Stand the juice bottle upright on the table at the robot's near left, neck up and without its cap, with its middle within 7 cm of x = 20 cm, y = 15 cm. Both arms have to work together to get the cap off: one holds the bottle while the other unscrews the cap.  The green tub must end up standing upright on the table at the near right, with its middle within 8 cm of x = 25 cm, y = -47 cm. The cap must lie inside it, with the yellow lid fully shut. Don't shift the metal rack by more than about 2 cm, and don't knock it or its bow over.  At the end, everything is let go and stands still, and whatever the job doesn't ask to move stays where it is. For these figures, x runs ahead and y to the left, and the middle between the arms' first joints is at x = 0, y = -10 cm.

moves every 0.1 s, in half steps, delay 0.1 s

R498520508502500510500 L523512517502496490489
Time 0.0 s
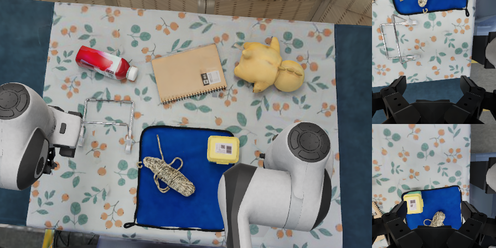C576 R550767287499600498483498401085e533681171 L426769304497600496485496401085e410680191

R495538518503498520500 L545524532503490480489
R493558524503498528500 L566536547503486472492
R491554520501498526500 L556536540501488476500
R489560525501498528500 L560544541499488476489
R485562529501496530500 L564546547499486472489
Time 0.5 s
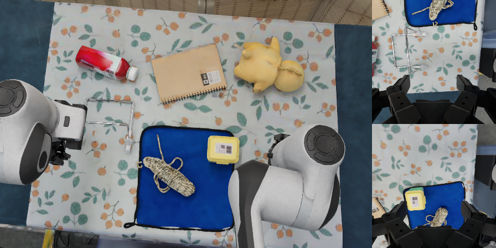C576 R551773289488599501483499401085e535680175 L434772310510600499489500401070e409678196

R483568533504496534500 L575548555501484468492
R487556525501496526500 L556538542499488476500
R487560527501498526500 L558540543499488476489
R487562529501496528500 L562540549501488474489
R485568533503496532500 L573542559503486468492
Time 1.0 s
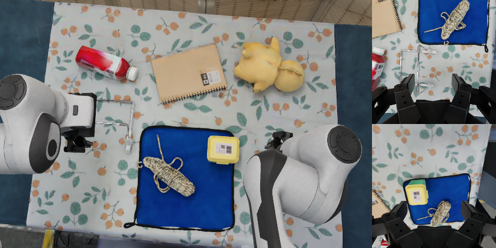C576 R549781293472596503485499401085e540676183 L445778317526597503499503400051e409675206

R489556525501498524500 L556536546501490476500
R491560526501498526500 L556540548501490476489
R489562531501496528500 L560540553503490474489
R490566537503496532500 L571544561505488470492
R495554532501498522500 L552538550503492478500
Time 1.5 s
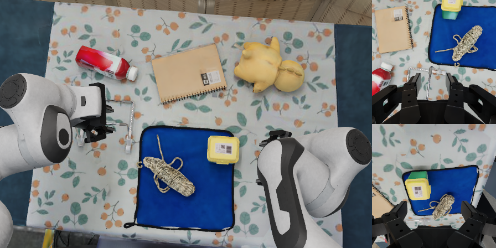C576 R547791297455589505486499401085e545674195 L457783325543590508508505400040e410673217

R500558536501498522500 L552542552501490478489
R496562538503496524500 L559542555503488476489
R494568542503496530500 L569546563505486472492
R499558532501496522500 L550540552503492480500
R499562532499496524500 L556546546503492480489
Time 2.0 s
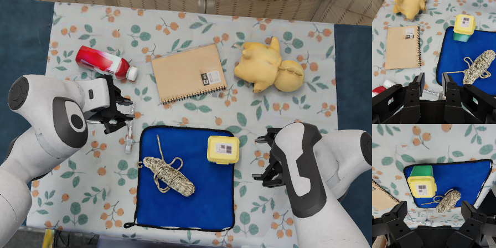C576 R546800301443581508487501401085e547673210 L468789332557581513516504401029e414673229

R496564534499494528500 L564546543503488478489
R492566538501494532500 L574548543505486474492
R496574540501494532500 L581552522505486476490
R498578540501494532500 L584552504505488476490
R500578540501494532500 L584550490505488480494
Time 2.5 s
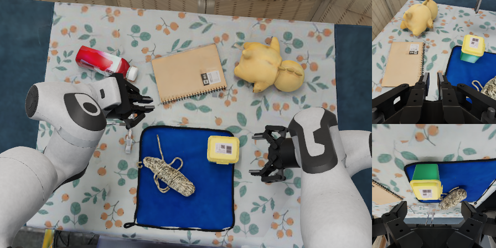C576 R544809305429570509488501401085e547677229 L481795336569570519525502403008e420674239

R504566534501496526500 L565540487505492486500
R505548526501498518500 L555532484503492488493
R503530518501498512500 L543526484504494490492
R499512514500498508500 L537522484504494492494
R497502512502498506500 L533522482504496494500
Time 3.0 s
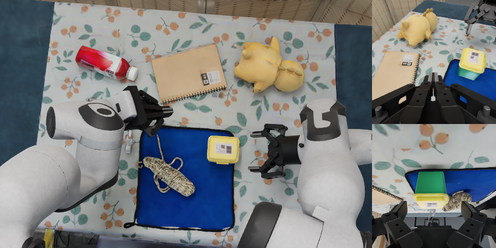C576 R545817308423564508490500401085e547682245 L491799333574562524530500405001e425676244

R497500512502500506500 L529520481502496494500
R496502508500500506500 L523520481
R496504506 L519518481502498496499
R498506504 L517518483
R500508502 L517516481502498496499
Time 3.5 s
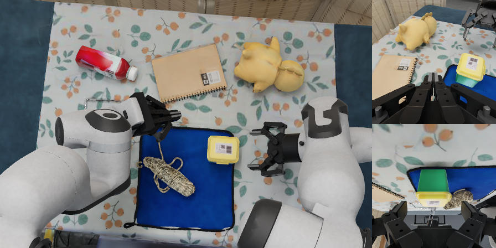C576 R545816310422562508490500401085e548683246 L497800330576559527533500406001e427676245

R500506500 L517516481
L513516483
L509514486
L504512490
R500496500 L502512492
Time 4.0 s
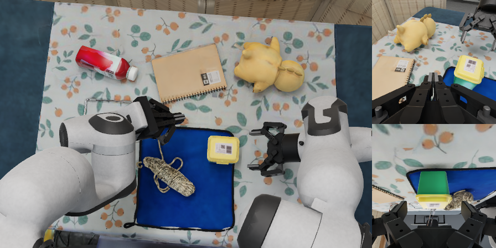C576 R545817310422562507490499400085e548684248 L499801329577558528534500406001e427676245

R500496500 L502512492
R500496500 L502512492
R500496500 L502510492
L504508494
L504502496
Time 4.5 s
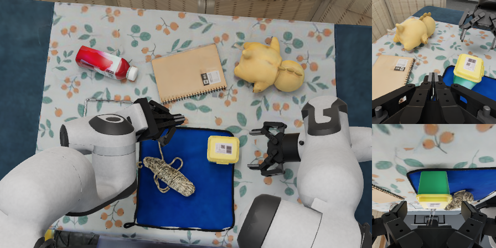C576 R545817310422562507490500400085e548684248 L499803328576558528534501406001e428676245

hold
hold
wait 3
R490524500
R478554501
R476562501
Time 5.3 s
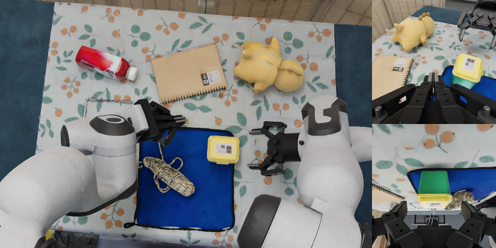C576 R544817311421561508489500401085e547685249 L499803328577558527533500406001e428677245

R464582500
R456592500
R454588502500496494500
R454580500500496494500
R472562501500496494500
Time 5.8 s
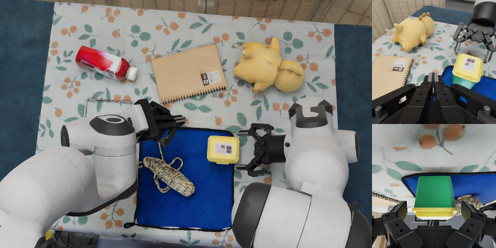C576 R535828311420559508490500401085e546688255 L499803328577558527533500406001e428677245

R488544503500498492500
R502532504500498492500
R506526504500500492500
R506524504500500492460
R506524502500500492460
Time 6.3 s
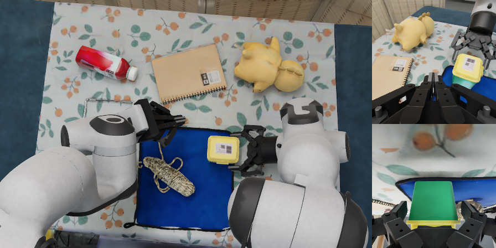C576 R533830311420560508490500400081e545690258 L499803328577558527533500406001e428677245

R504522500500498494460
R500518500500498496460
R500512500500498498460
R500512500500498498460
R502510500500500498460
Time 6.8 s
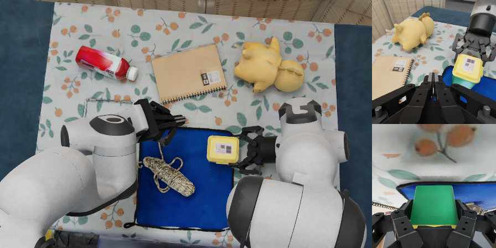C576 R533832311421561508490500400065e545690258 L499802328577558527533501406001e428677245

R502510498
R502510498
R502510498
R502510498
R502480500
R502452502
R509436520500518498490
R514422533498534498490
R516420545498548502490 L518510497
R514424545500554504490 L536518496
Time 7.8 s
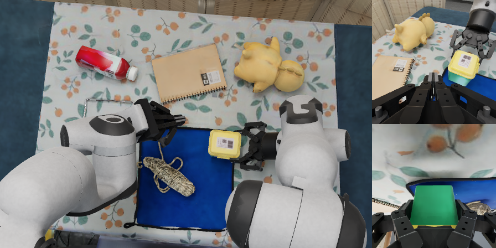C576 R535828317424563516480501402064e544688255 L499802328577558528534500406001e428677246

R512434542500556504490 L554526494
R512442540498558504490 L570536493
R503452522498542506490 L558534497
R501452520498538506490 L556538501
R501454520500536506490 L550538506
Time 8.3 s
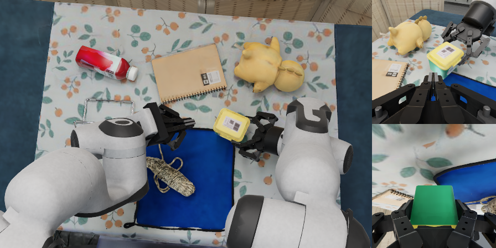C576 R539823326432563538452502412064e543685250 L507804326578556527534499406001e431678247

R501454522500536506490 L548538506
R497456512500526506490 L538534506
R496458510500522506490 L536532504
R498458508500520506490 L530530505
R498460510500522506490 L530528505500500506499
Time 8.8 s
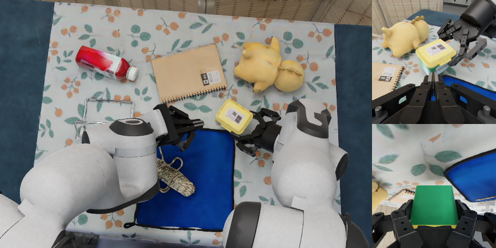C576 R540822330439563548439502421064e543683248 L512806326579555527533499406001e435679250

R498460508500520506490 L530528503500500506499
R498460508500520506490 L530530503500500506499
R498458508500520506490 L532530501500502508499
R496460506500518506490 L528528501500502508499
R494460500500512508490 L522526503500502508499
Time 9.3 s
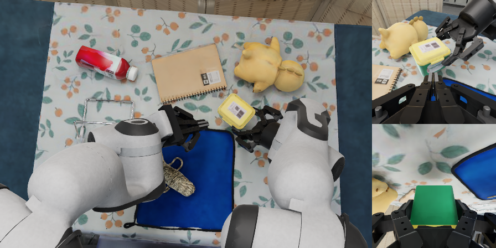C576 R541821333444564553432502427064e542683247 L515808326579555527534499406001e436680251

R494462496500508508490 L516524503500500508499
R494464494502506506490 L512522503500500508499
R496464494502506506490 L512522503500500508499
R494464492502506506490 L512520503500500508499
R494466494502504506490 L512518501500500506499
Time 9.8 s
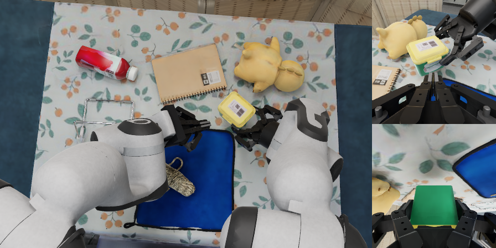C576 R541820334445563555430501429064e542682246 L516809326579556527533499406001e437681252

R496472496 L510514502
R500480498 L504510502
R502490500 L500504502
L496498502
R502506500 L496496502
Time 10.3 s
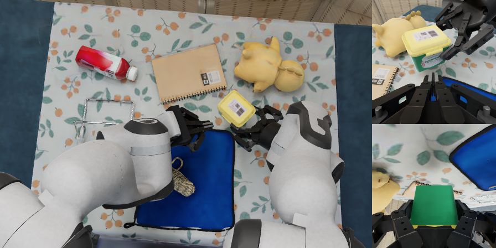C576 R540815333445561557428500431064e542680241 L518811326577558527533500406001e440682254

R502510500 L496494500
R500508502 L496494500
R500508502 L496494500
R500508502 L496494500
R502508502 L496494500
R502508502 L496494500
R502506502 L496494500
R502504504 L496494500
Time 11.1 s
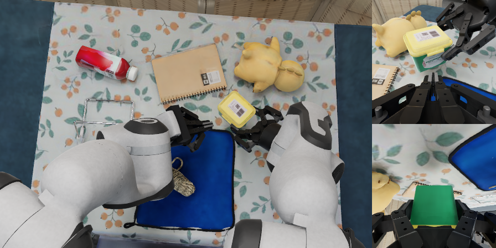C576 R540816332445561557428500430064e542680242 L518811326577558527533500406001e440682254

R502502506 L498496498
R502500506 L498498496
L498500494
L498500494
L498502494
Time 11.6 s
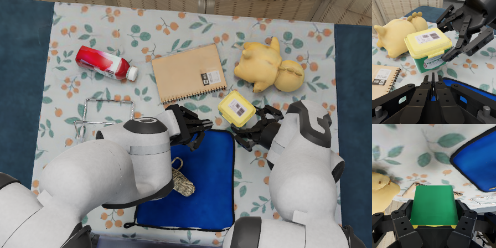C576 R541816333445562556429500430064e542681242 L518811327577557528534500406001e439682253

L500500496
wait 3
L516504505
L529508511500498500499
L543512518
L555518524500496500499
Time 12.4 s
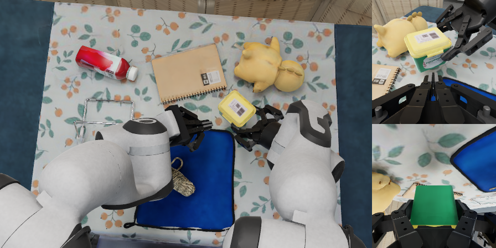C576 R541816333445562556429500430064e542681243 L518810327577557528534500406001e440682254

L553522524
L545526522
L535526520498498506499
L529522519498498506499
L525512517
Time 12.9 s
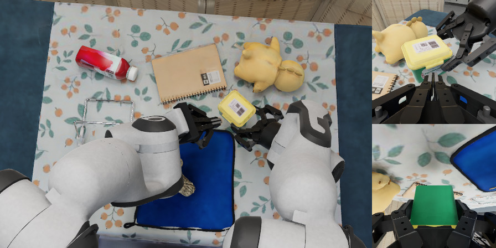C576 R541816333445562556429500430064e542681243 L524810328578556529535500406001e442684255

L521504513
L519494511
L516486509
L519474511
L519462513
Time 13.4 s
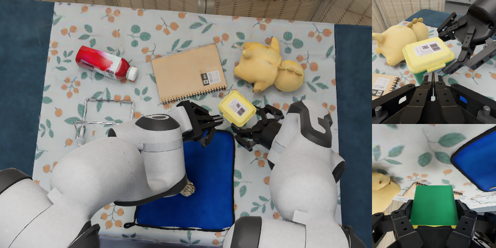C576 R541816333445561556428500430064e542681242 L525809329577556529535500407001e442684254

R496500498 L523452519
R496500498 L525446523
R494500496 L533444531
R494500496 L540446536
R496500498 L546456540
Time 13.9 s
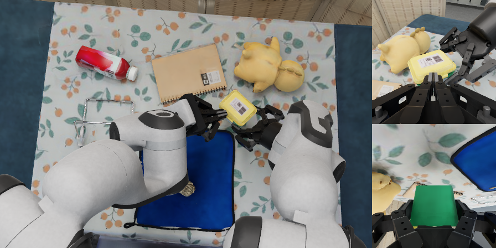C576 R541816333445561556429500430064e543681242 L528799333577556530536500407001e440682252

L548468542
L542482536
L540494536
L538504534
L537512532496500506499
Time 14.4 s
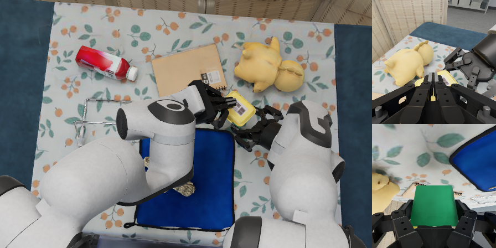C576 R541816333444561556429500430064e542681243 L533792338578555530535500406001e440682252

L535516530496500506499
L533518529496498506499
L531518527
L531518527
L531516525
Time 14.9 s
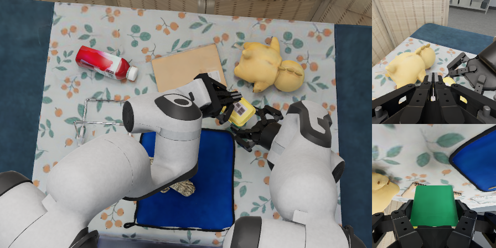C576 R540816333444561556429500430064e542681242 L536791341578556530535500407001e442683254

L529516525
L525518521
L521518517
L517520513
L517518511
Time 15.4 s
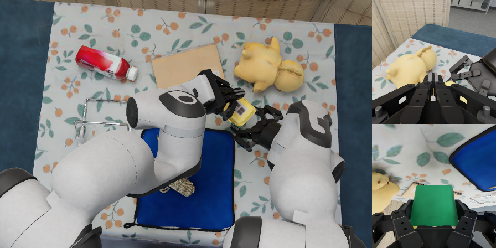C576 R540816333444561556429500430064e542681242 L538791343578556530536500407001e444684255

L516518509
L516518509
L514516509
L510512508
L506508506
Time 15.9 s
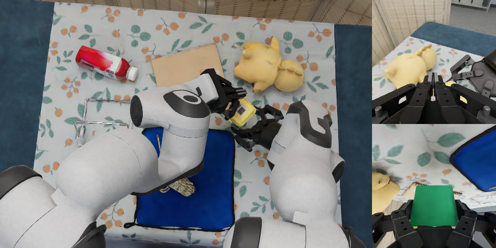C576 R541816333445562556429500430064e542681242 L540793344576558529536500407001e445686256

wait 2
L496496498
L496494496
L496496496
L496496496
L496496496
L496496496
L496496496
L496496496
L469474485
L441456475
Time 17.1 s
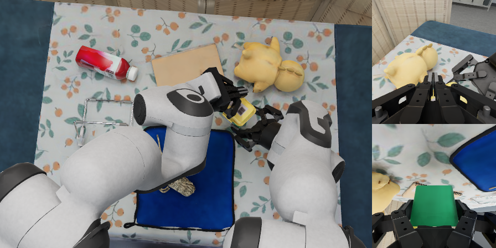C576 R541816333445562556429500430064e542681242 L540794344576558529536500407001e445686256

L420458458
L407468442
L423482443
L439510435
L451532430502504496499
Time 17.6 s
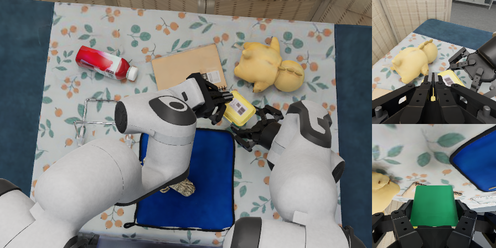C576 R541816333445562556429500430064e542681242 L528789338574560530537500407001e438680250

L465538439502504494499
L471552441502504494499
L478554449502504492499
L484542461504504492499
L495542478504502492499
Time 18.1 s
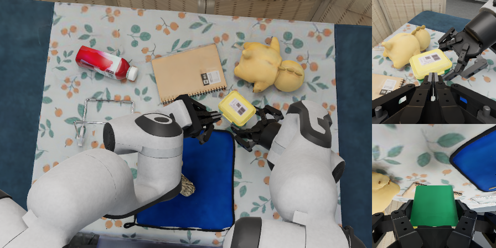C576 R541816333445562556429500430064e542681242 L522799327574560529536500407001e436679247

L504542496504502494499
L510542506504500494499
L511536512504500494499
L513536513504500494499
L513532517504500494499
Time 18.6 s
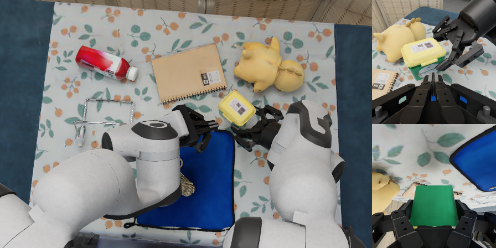C576 R541816333445562556429500430064e542681242 L521805324575560528536500407001e438680249

L515528519504500494499
L517526521504500494499
L517526523504500494499
L517526523504498494499
L517526523504498494499
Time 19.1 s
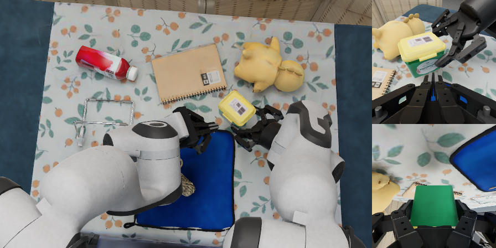C576 R541816333445562556429500430064e542681242 L522808324575560528535499406001e439681251

L517522521504498494499
L515516521504500494499
L513510519504500494499
L513508519506500494499
L513506519506500496499
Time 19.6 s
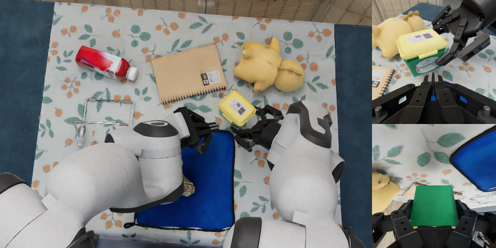C576 R541816333445562556429500430064e542681242 L522810324575560528535499406001e441683253

L511506520504500496499
L509508516
L507506512
L504504506
hold
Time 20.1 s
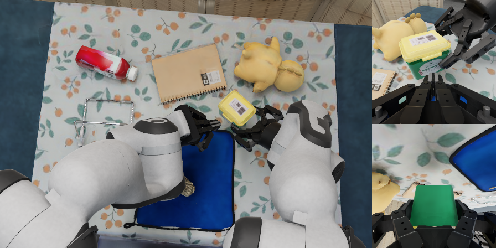C576 R541816333445562556429500430064e542681242 L523811327576558529535500406001e442683255

hold
L500496498
L500496496
L500498496
L500498496
L500498496
L500498496
L500498496
L498498498
L498498498
L498498498
L508496504
L518496507
L523496511
L525496515
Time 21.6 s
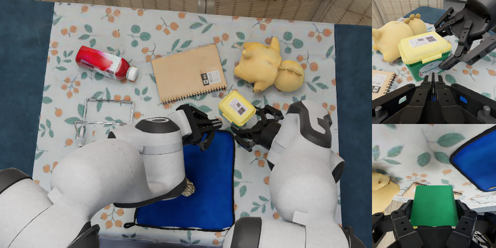C576 R541816333445562556429500430064e542681242 L525810327577557529535500406001e442684255

L519498513
L515500513
L511500512
L508498510
L508494510
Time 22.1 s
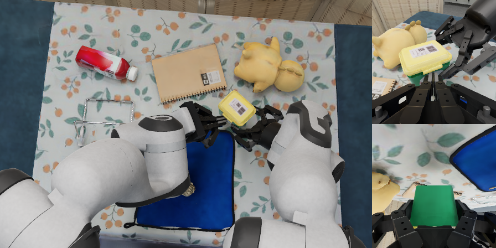C576 R541816333445562556429500430064e542681242 L527808329578556529535500406001e443684255

L508488510
L511480512
L511472514
L511464516
L513456517
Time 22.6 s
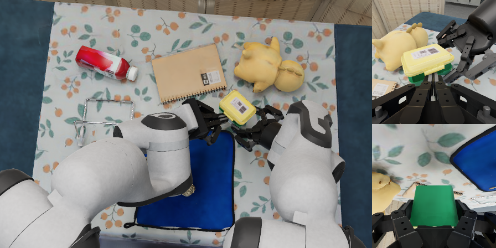C576 R541816333445561556428500430064e542681242 L529805330577556529535500406001e442684254

L517452525
L523452529
L532456537
L534464541
L530476537
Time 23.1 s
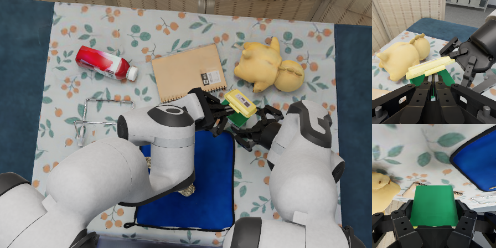C576 R541816333445561556428500430064e542681242 L533796335578556529535500406001e442683253

L528488535
L525500531
L523506531498498506499
L519510527498498506499
L519512525498498506499
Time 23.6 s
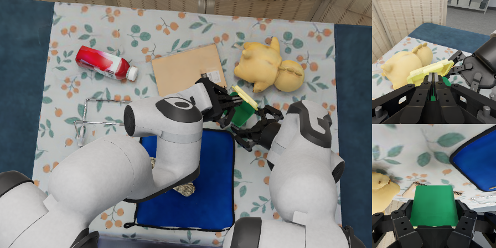C576 R541816333445562556429500430064e542681242 L537792339578555529535500406001e443683254

L517512525498498506499
L517512525498498506499
L519512525498498506499
L515512523498498506499
L513512519498500506499
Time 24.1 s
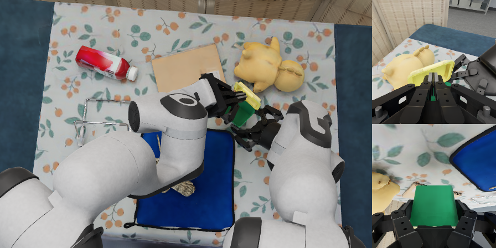C576 R541816333445562556429500430064e542681242 L540792341578555530535500406001e444685255

L509512516498500506499
L507512512498500506499
L505512512498498506499
L502512510498498506499
L504512510
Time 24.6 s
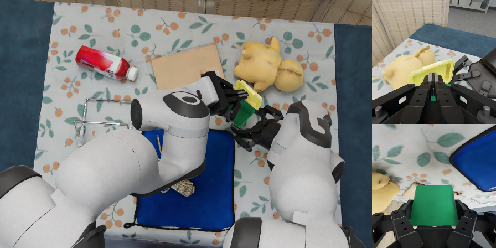C576 R541816333445562556429500430064e542681242 L540793342577556529535500406001e445685256

L502508508
L502506504
hold
hold
hold
